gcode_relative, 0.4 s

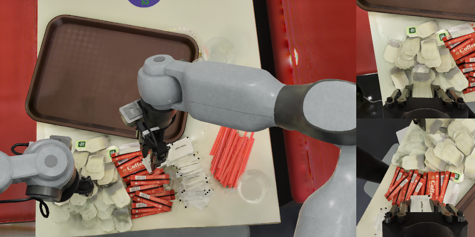R 336 52 75, -35 9 -93, 78 58 -24, 41. L 251 208 92, 0 0 -100, 1 -100 0, 38. Camera 115 -34 1260, 27 2 -96, 8 -100 0

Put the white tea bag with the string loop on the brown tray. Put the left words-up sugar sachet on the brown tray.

T1 G91 G1 X22.6 Y11.3 Z10.2 A2.0 B-1.6 C-4.2 S34.6
T2 G91 G1 X39.6 Y15.9 Z5.5 A0.5 B-0.5 C2.5 S30.5
